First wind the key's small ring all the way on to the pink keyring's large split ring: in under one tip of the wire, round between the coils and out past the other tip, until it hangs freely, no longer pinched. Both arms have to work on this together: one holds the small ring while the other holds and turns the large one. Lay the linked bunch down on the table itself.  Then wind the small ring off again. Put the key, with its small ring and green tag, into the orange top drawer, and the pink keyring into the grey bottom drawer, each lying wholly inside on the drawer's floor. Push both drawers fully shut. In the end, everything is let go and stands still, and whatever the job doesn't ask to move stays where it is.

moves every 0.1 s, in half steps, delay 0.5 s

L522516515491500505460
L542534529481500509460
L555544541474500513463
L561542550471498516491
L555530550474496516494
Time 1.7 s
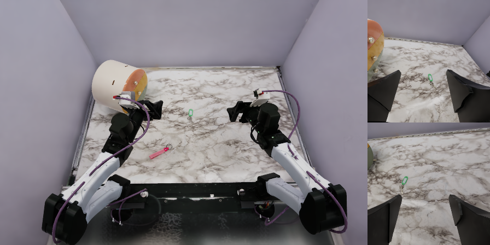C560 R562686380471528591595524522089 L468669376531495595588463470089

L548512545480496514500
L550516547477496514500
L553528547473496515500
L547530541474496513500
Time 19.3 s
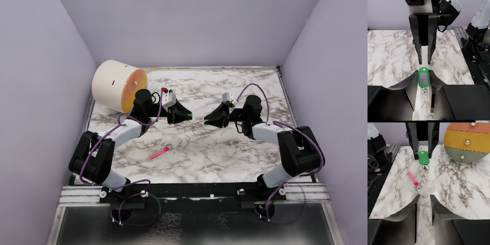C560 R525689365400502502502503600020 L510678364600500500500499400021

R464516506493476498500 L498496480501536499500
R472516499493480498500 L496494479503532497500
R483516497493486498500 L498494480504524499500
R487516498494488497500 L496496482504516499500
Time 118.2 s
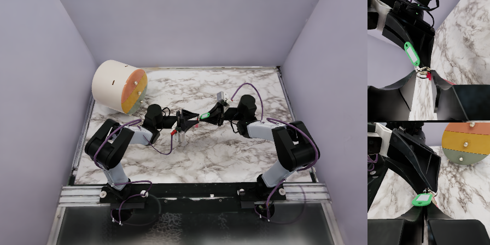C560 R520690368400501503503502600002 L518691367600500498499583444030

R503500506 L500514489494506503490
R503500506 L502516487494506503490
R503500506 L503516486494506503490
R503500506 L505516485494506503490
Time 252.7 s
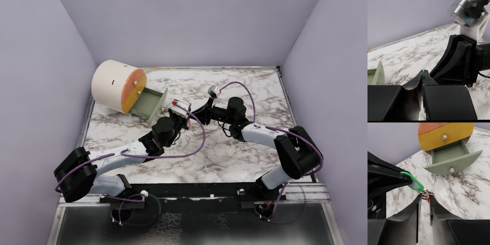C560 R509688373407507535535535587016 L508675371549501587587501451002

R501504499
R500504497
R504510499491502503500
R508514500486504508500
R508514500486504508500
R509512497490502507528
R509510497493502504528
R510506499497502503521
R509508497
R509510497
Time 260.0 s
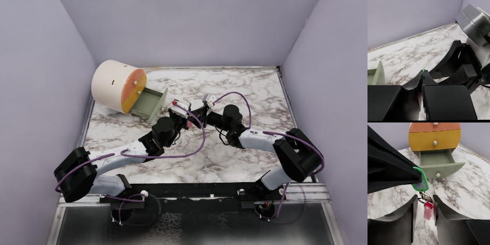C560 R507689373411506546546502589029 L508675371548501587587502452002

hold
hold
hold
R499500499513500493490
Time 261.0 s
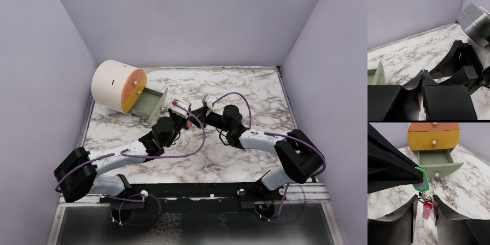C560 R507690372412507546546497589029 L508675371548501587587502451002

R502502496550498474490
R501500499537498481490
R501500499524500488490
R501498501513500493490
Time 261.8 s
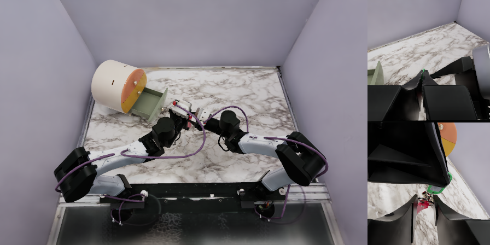C560 R507690370412507547539454580029 L508675371549501587587502450002

hold
hold
hold
hold
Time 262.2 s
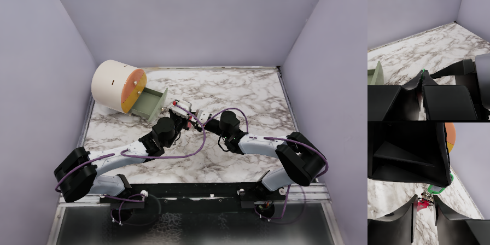C560 R507690370412507547538450578029 L508675371549501587587502451002

hold
hold
R497500497511494495490
R497502494524488488490
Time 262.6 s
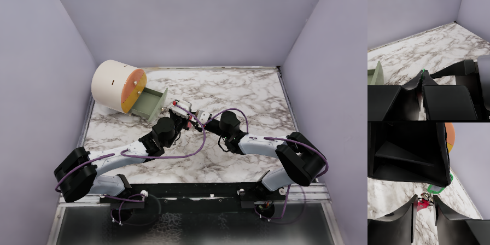C560 R507689370412506547538450578029 L508675371549501587587502451002

R496502493537482481490
R495502489543478479490
R493504487547474477490
R491504484549470479490
R488504484537474484490
R485504484524478491490 L497502503
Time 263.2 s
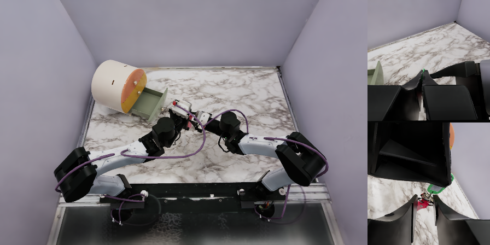C560 R507689370412506546535443574029 L508675370550501587587501450002

R486506485513482496490 L497502503
R486506485506484497490 L497502503
R485506484504484499490 L497502503
R485506484501486499490 L497502503
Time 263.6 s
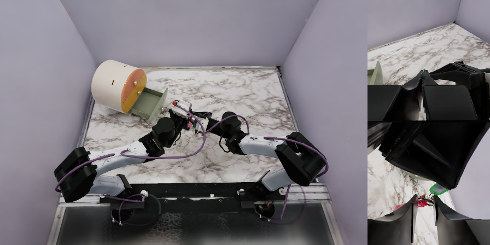C560 R508689370409506541524426562029 L509675370550501587587501450002

R488506484501486499490 L497502503
R488506484499486499490
R488504484497488500490
R488504484497490500490
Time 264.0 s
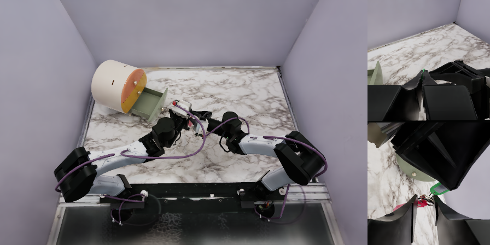C560 R508689371409506541521422559029 L509675370550501587587501450002

R489502486497492500490
R490502487497492500490
R490502487497492500490
R490500487497492500490
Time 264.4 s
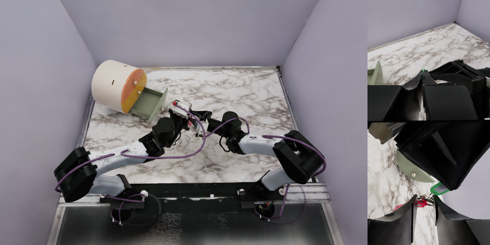C560 R508689371408505539520421558029 L508675370549501587587501451002

R490500487497492500490
R492500488497492500490
R492500488497492500490
R492500488497492500490
R492500488497494500490
R492500488497494500490
R492500488497494500490
R492500488497494500490
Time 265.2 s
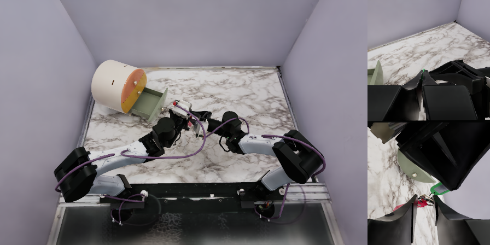C560 R508690370408505538519421558029 L508675370549502587587501451002

R492500488497494500490
R495500489497494500514
R496500487499494501507
R503500486499494501511
R521494505501508501500 L513500490499506496498
R542498524484520504500 L516498488499508496498
R554490537470530509500 L516500488499508496498
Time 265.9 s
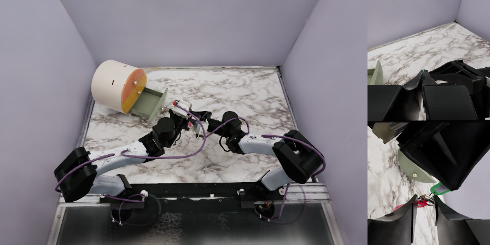C560 R508690370408506538519421559030 L508675370549502587587502451002

R553486547457534513500 L513502490497506497498
R551492557447538514500 L510502490
R545502559442540514500 L509504492
R539502562439540514500 L506502494
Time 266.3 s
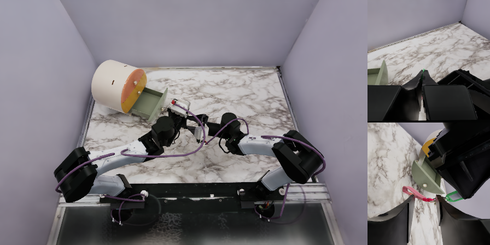C560 R504691361402506521508423563041 L506675372546501589589503454002

R538494563440540515500 L503502497
R536486567442542517500
R535480572444542517500
R533478570446542518500
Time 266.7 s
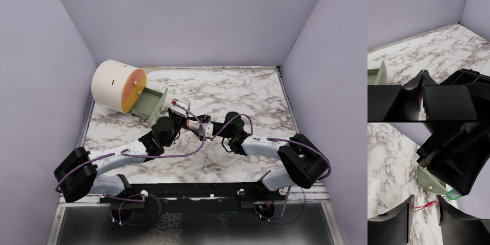C560 R506689360402505519512437577041 L507675372547501588588502453002

R533480570446542518500
R533484570444542520500
R532484572443540518500
R532486574443540518500
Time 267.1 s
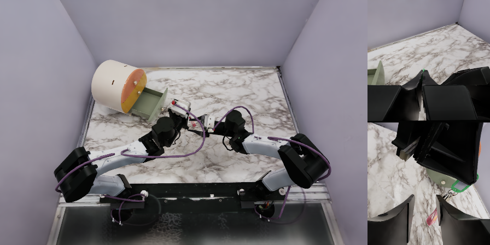C560 R507691360402507520516461591041 L507675371548501588588500452002

R531488576443540518500
R531492573443540518500
R529494572443540518500
R528490573443542518500
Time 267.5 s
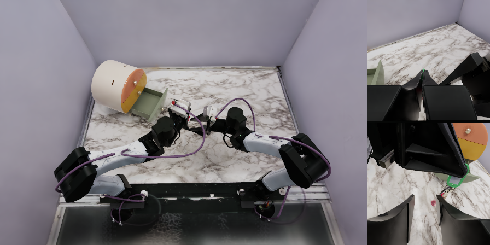C560 R508690361402506521520487597041 L507675371548501588588501452002

R526486574446542518500
R528484576447542520500
R526484574461540515500
R526486574477540511500
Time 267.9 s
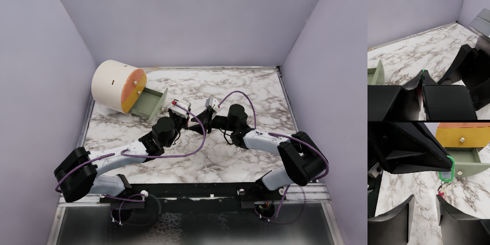C560 R509690362403507521522515596041 L507675371548502588588501452002

R522480573493538507500
R522480573500538506500
R523480574503538503500
R523480574506538503500
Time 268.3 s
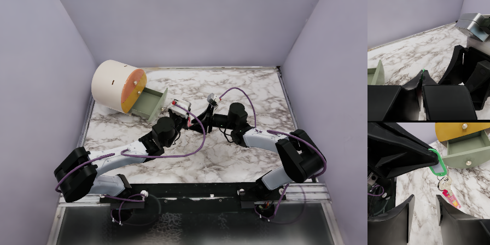C560 R510691362403508522524541588041 L507675371548502588588501452002

R521482571506536503500
R518490560504532502500
R514496547503528500500
R510500537501524499500
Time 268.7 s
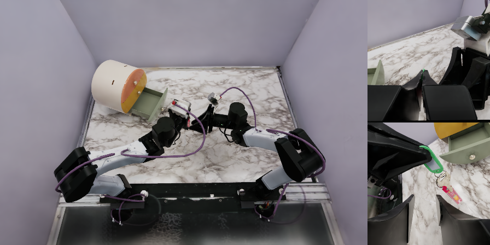C560 R510691362403508523524547585041 L507675371548502588588501452002

R508500529501520499500
R507500521501514499500
R505500514501510499500
R501500507
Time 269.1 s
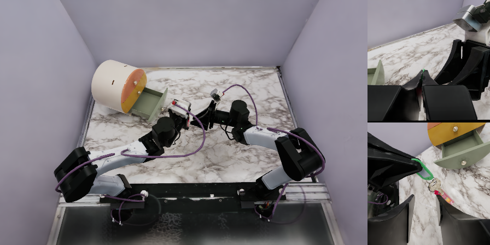C560 R512689367405506530529546584041 L507675371548502588588501452002

hold
hold
hold
R499500496
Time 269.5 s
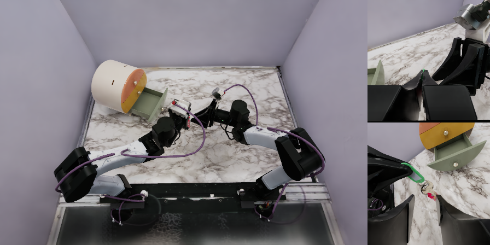C560 R513689371407506537535545582041 L507675371548502588588501452002

R499500496
R499500496
R499500496
R499500496
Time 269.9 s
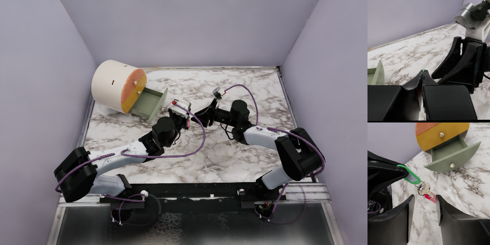C560 R513689372408506539537545581041 L507675371548502588588501452002

R499500496
hold
R499500496511500495509
R497500494523502489509
R496502493533504485507
R496502490539506483500
R499506493542508480500
R504514496540510478500
R507524496539512477500
R509528495537512476500
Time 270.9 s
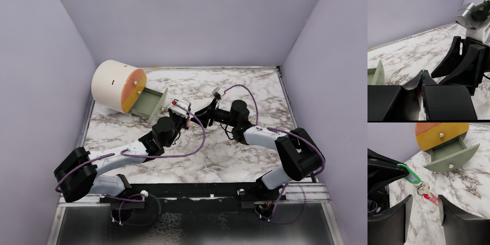C560 R512689371408506538538537585049 L507675371548501588588501452002

R503526500526510481500
R500522508516510488500
R498520513506508492500
R495520515500508494500
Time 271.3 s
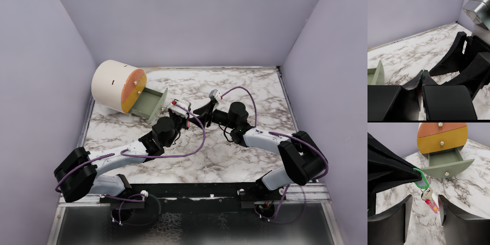C560 R510686370409504540540515590049 L507675371548501588588501452002

R497520517499506496500
R501516521
R507510521
R511508520
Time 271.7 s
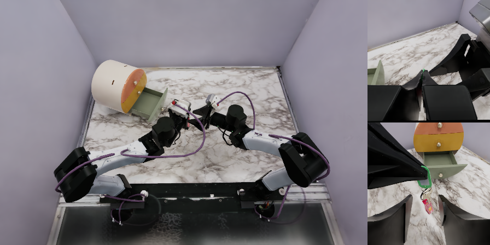C560 R510687370410504543543501590049 L507675371548501588588501452002

R514508520
R516510520
R515510519
R515510516
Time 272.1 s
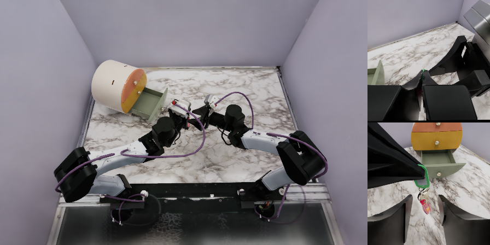C560 R509689371410506543543500590049 L507675371548501588588501452002

R512510516
R511510514
R508510514
R510510513
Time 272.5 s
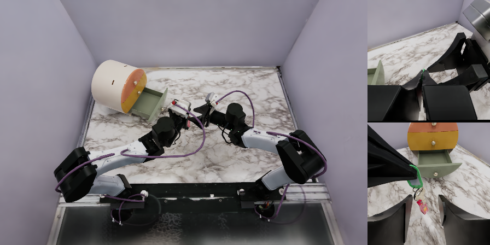C560 R511688374411506545545500589049 L507675371548501588588501452002

R514510509
R518512505
R514512503
R510512499
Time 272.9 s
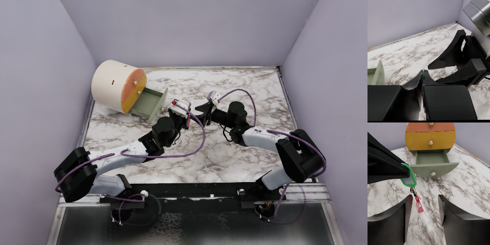C560 R512688376411505545545500589049 L507675371548501588588501452002

R506512497
R506512497
R506512497
R506512497
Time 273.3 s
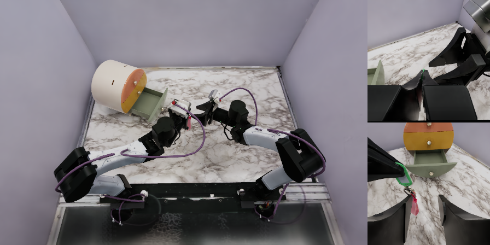C560 R514688377411505545546500589049 L507675371548501588588501452002

R506512497
R504510499
R503512497
R503510497
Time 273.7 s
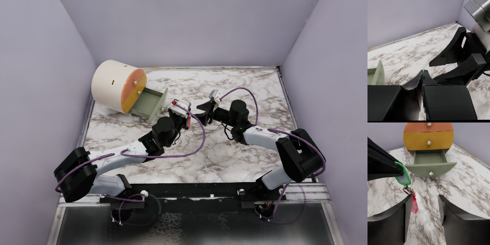C560 R514688377411505545545500589049 L507675371548501588588501452002

R502510496
R501506499
hold
hold
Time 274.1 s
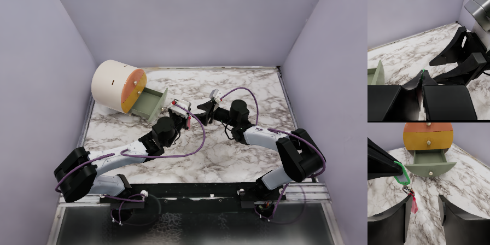C560 R515688377411505545545500589049 L507675371548501588588501452002

hold
R497500506
R493500510
R490500512
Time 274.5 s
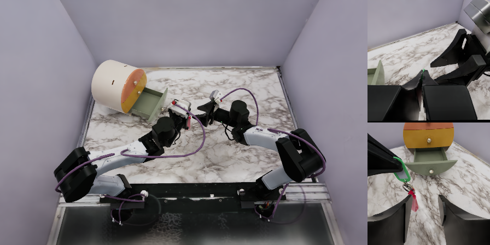C560 R515689377411506545545501589049 L507675371548501588588501452002

R484494515
R483486517
R480478516506500503500
R481474515506500503500
R483474514506500503500
R486474511506500503500
